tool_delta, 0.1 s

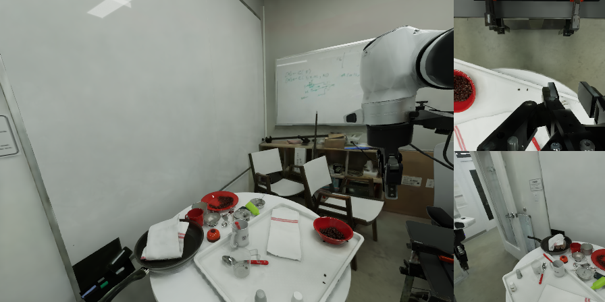R 373 223 397, 13 99 -5, -53 3 -85, 26. Camera 647, -2 25 97, 100 6 0

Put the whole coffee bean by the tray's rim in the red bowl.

R459473572500498511496
